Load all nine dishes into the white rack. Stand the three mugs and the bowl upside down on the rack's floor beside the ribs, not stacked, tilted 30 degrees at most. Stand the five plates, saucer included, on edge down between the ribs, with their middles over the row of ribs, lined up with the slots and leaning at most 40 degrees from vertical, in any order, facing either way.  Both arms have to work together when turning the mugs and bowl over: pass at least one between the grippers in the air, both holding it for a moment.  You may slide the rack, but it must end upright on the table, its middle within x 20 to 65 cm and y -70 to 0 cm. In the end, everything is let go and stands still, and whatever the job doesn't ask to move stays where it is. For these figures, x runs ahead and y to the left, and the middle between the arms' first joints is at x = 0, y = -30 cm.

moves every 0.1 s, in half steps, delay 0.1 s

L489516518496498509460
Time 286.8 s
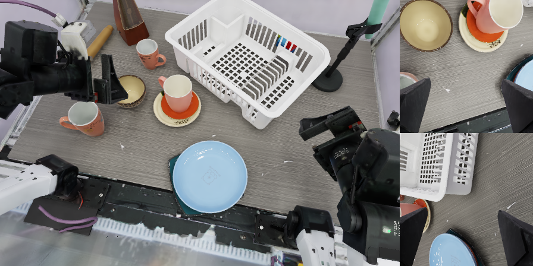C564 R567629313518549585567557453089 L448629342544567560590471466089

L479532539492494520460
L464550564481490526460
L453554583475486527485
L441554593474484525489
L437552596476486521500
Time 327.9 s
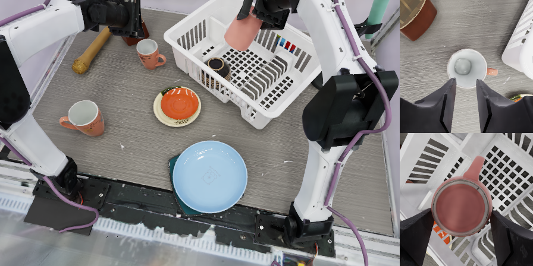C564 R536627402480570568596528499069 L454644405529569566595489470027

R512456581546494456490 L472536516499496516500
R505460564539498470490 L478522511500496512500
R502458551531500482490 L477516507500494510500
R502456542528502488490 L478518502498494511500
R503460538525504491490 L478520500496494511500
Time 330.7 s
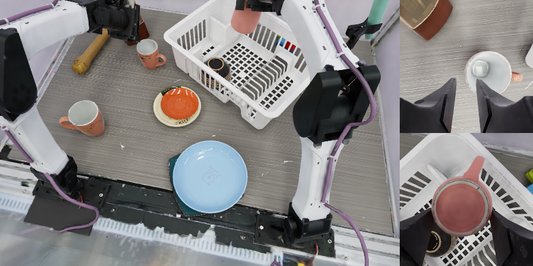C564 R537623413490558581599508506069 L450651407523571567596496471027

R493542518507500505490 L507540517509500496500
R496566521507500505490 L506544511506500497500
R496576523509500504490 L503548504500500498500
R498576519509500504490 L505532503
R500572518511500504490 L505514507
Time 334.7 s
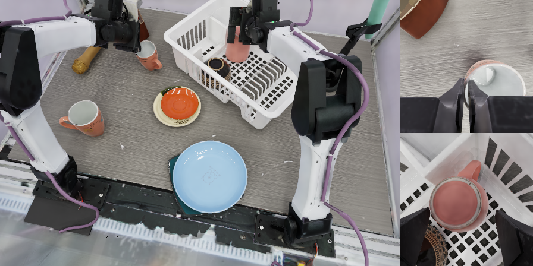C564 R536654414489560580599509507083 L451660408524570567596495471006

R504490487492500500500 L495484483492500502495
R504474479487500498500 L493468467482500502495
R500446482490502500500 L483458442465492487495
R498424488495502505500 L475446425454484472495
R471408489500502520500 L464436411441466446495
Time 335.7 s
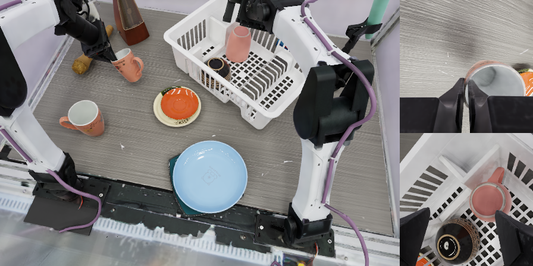C564 R524633411474555580593538505083 L434655387535588532587457526006

R331422448497492600500 L590352468445444388495
R342420445493492599500 L602340482445446386495
R361414446492494593500 L600338491440448390495
R375406443491496587500 L589342495434452393495
R389414444492496573500 L560364494428454402495
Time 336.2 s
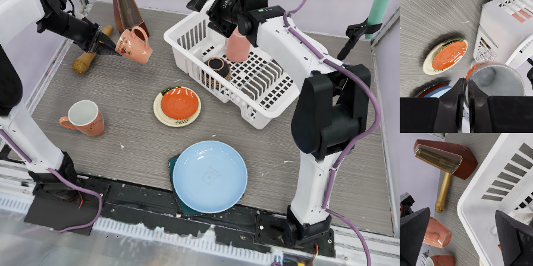C564 R497622402448538576560580502083 L447639384566572523540441570006

R400424448494496560500 L538386495421456412495
R412450458496496542500 L522408498423464419495
R420476467496498529500 L518424498426472425495
R434498476497498517500 L518436500436480433495
R446514482500498508500 L518440500447486439495
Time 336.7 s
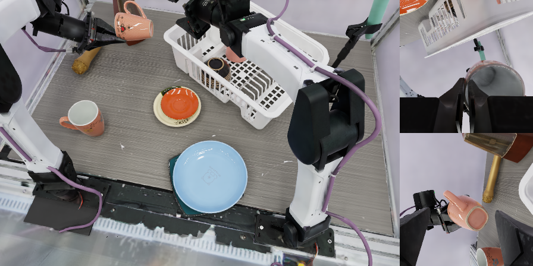C564 R480612394437526573537593499083 L449632385582555516502471596006

R466518492 L516444501464492450495
R482522502 L515446501477496456495
R491526506 L510448500489498463495
R493526505 L508446500496500468495
R493526505 L508446498500500469495
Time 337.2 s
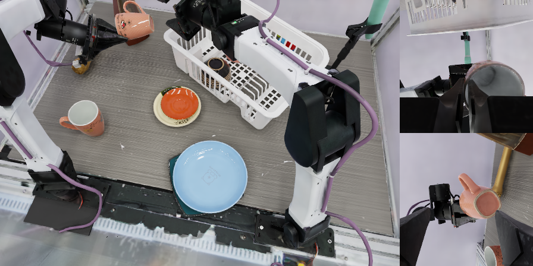C564 R476611392436525573535593499083 L451632385586549512494487599006

R491528506 L507446496500502471495
R493528504 L507446496502502471495
R492530502 L507450496503502473495
R492528502 L508454498504502477495
R496518501 L508460498504502481495
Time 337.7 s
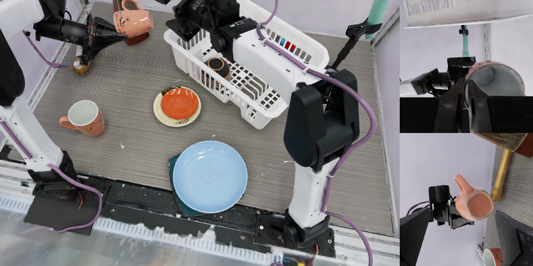C564 R476613393437524574535594500083 L451629385589545511493489599006

R498508500 L506468499505502485495
L506478497504502489495
R502494500 L504486497503502493495
R502496500 L502492498
R502496500
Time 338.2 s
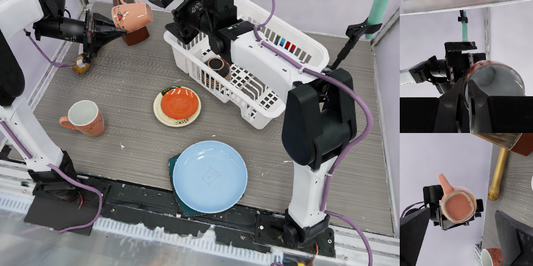C564 R475615393437525573536593499083 L452625385592537511492489599006

R502496500
R502496500
hold
R500496500
R502496500
R502496500
R498480500515496503500
R494462501528492509500
R494462501536490509500
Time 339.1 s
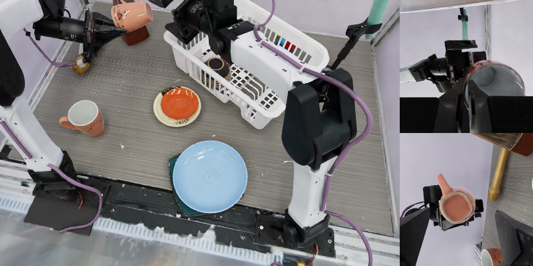C564 R475614393436522574535594502083 L452625385592537511493489599006

R496466499538488509500
R499470496536488509500
R499472494536488509500
R501480496534490508500
R504486499532492506500
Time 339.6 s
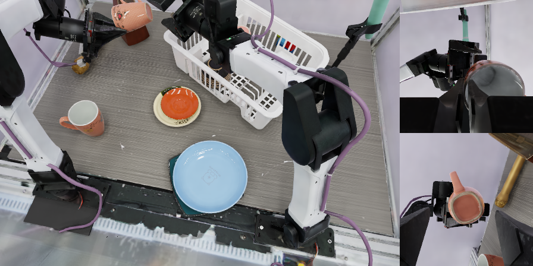C564 R473612393431506572530593520083 L452625385592537511493489599006

R489504504521494504500
R469522508513498502500
R451536508504498499500
R438538506
R435518499502496500500
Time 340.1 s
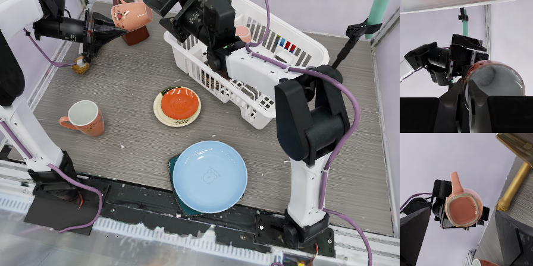C564 R471615393430501571529592526083 L452625385592537511493489599006

R440494497506496501500
R465480501507498503500
R483480507507502503500
R494488509
R496490509
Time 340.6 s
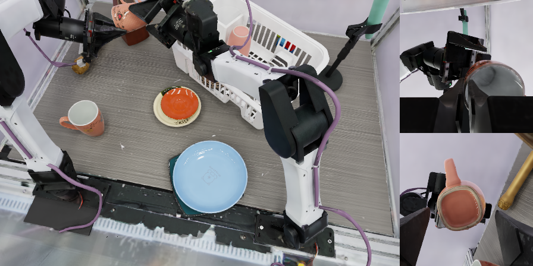C564 R462618392428501570528592527083 L452625385592537511493489599006

R495490507
R495490505
R495490505
R496492503
R496494501
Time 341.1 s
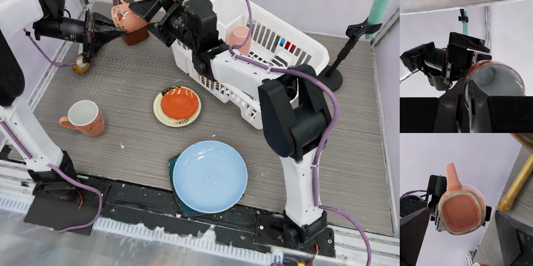C564 R462617393429500570528592528083 L452625385592538511493489599006

hold
hold
hold
R500500500500500500460
R500500500500500500460
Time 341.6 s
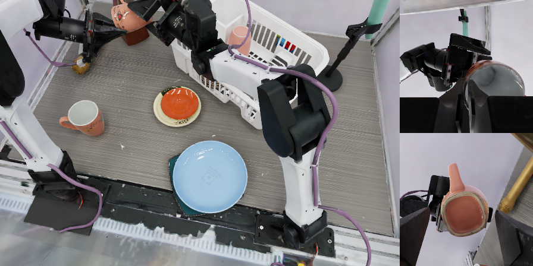C564 R462617393429500570528592528073 L452625385592538511493489599006

R500500500500500500460
R500496498500498500460
R500496498500498500460
R500496498500498500460
hold
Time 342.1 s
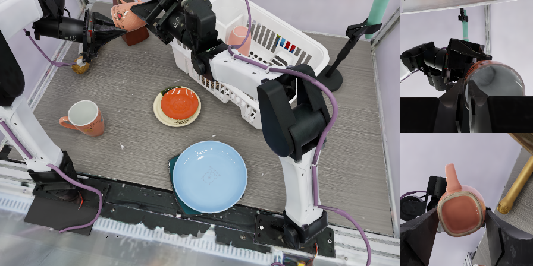C564 R462617393429500571528592528058 L451625385592537511493488599006

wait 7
L500502502498500500528
L500502502498500500528
L500502502500500500524
R502492502 L500504500
R505490503 L500504500
R505490503 L500506500
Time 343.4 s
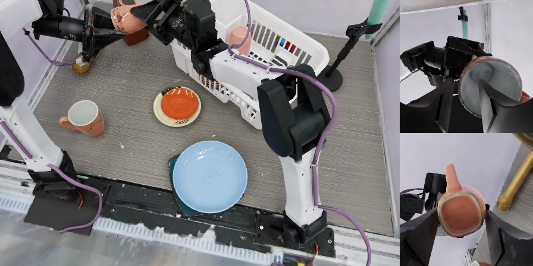C564 R461618393428502570529592527058 L451624385592537512493488599033

R505490503 L500504500
R503490504 L500504500
R503490504 L500504500
R527488501502500500490 L481516487496502503500
R551486498499498496490 L463526477494506503500
R591494509497504484490 L444546472493508518500
R632500517496512470490 L432566475490508533500
R667504530497526444490 L440584467490510563500
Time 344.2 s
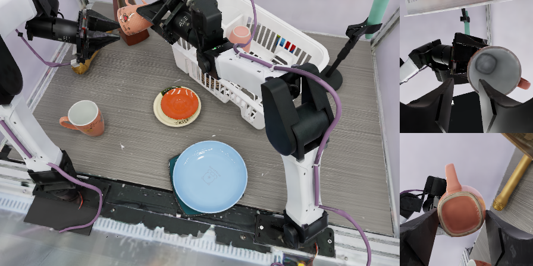C564 R468620395429505570532591526058 L446626384591540512494486599033

R681506538501534422490 L452590454491512587500
R681512528501534404490 L457580447495512601500
R679516520501530392490 L454558444503512609500
R684520504496524389490 L448542441507510609500
R692520491492520389490 L439542441505506609500
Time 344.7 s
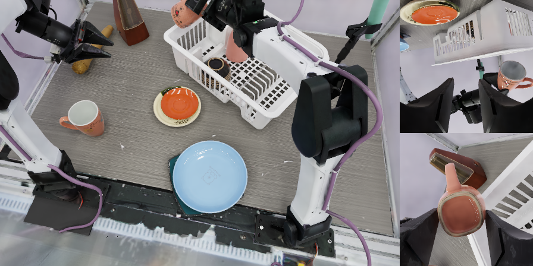C564 R504622407456532584576562517058 L438636377559580510509481598033

R695518484486518397490 L430546434501506610500
R699514483481520406490 L425552427497506609500
R682508483480518418490 L424548415495508607500
R659510481480516429490 L423540407492510605500
R625524482481512445490 L425530409493512599500
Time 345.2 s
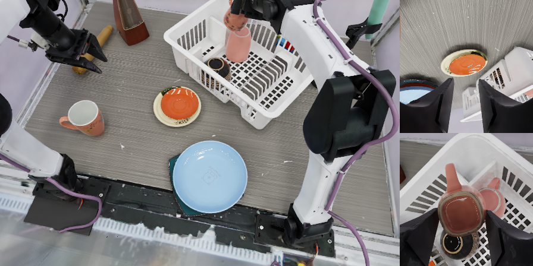C564 R537621409488550586598518504058 L432639364509599513529485595033

R601538484481510455490 L427520417492512593500
R564554483482506469490 L434520435495510578500
R540558484482504481490 L439520451497508570500
R522554486484502489490 L452530463496506552500
R513554485484502493490 L461536469495504538500
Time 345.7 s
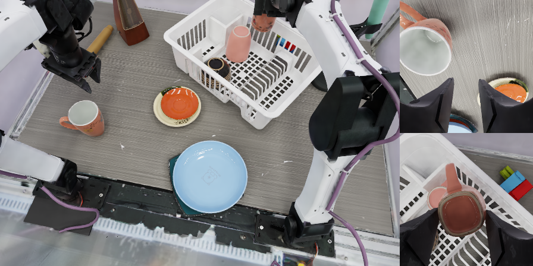C564 R549623409500553585600501500058 L428642352473595514543499590033

R509550484484502493490 L468528480495500527500
R507548484485502495490 L471518489498498521500
R507544486487502494490 L476506501502498518500
R507544486487502494490 L478506500502498518500
R506542487487502496490 L478506500502498518500
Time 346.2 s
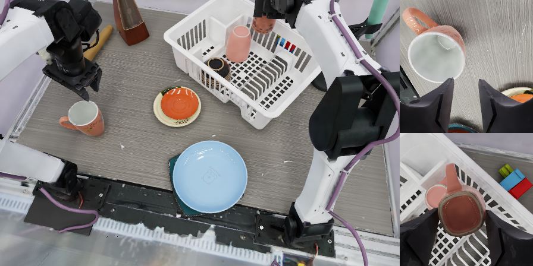C564 R549625408500555584600500499058 L426644349469594512544503590033

R504530489489502496490 L478506500501498516500
R504516491493500497490 L480506500501498514500
R503504493 L484504499500500512500
R502498498 L488502500500500508500
R500496498 L494502501
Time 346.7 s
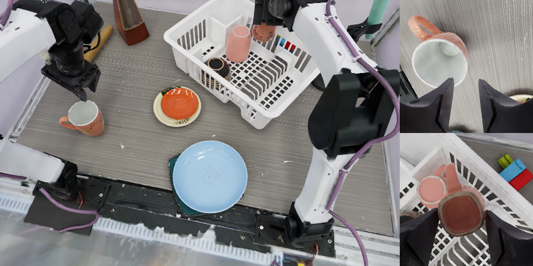C564 R550630407502559581600498499058 L424645349463592513543505590033

R498494498
R500494500
R498494500
R500494500
R498494500
R500494500
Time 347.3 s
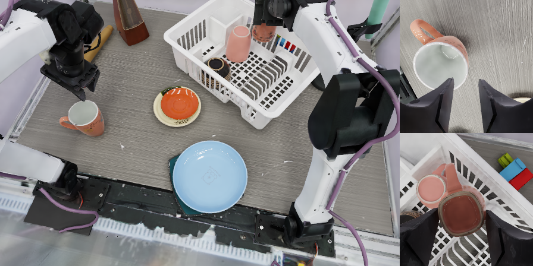C564 R550630407502559581600498499058 L423645350462592513543505590033

R498494500
R498494500
R498494500
R500498508510504500490 L508520509505500493500
R500504518518506498490 L515540515508498490500
R504528522518504498490 L513554512508498490500
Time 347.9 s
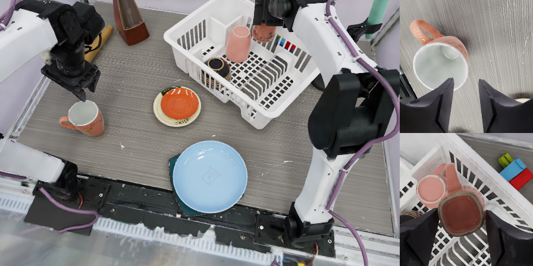C564 R550632407503559581600498499058 L423648350462592512543506590033

R509536523518502500490 L510552510506500491500
R509534525519502502490 L507542505505498493500
R511538524519502502490 L504534497501500494500
R509542523515502501490 L506520497
R510548520513502502490 L506508499
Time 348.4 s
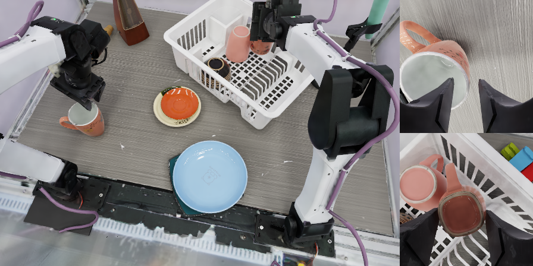C564 R551646407504558581600497498058 L423657348462592511543507590033

R508550519510500500490 L509500502503500493500
R505558517506500501490 L507498503503500493500
R502564512500500500490 L506498501
R501564506498500500490 L506498501
R501544504 L506498501
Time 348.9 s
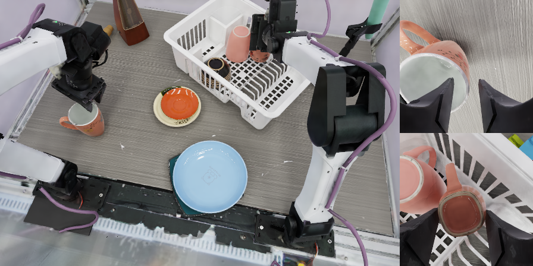C564 R553655407504558581600497497058 L424657349463592512543506590033

R501526506 L504496499
R500512510
R500510510
R500510510
R502512508
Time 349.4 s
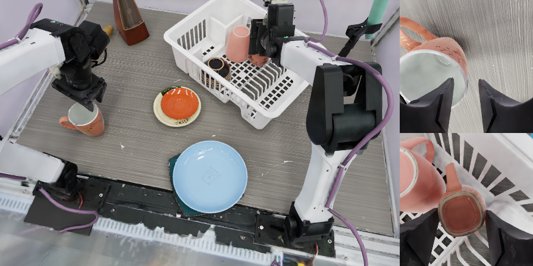C564 R552657407504558582600497497058 L425657349465593513543504590033

R501512506
R501512504
R500506502
hold
hold
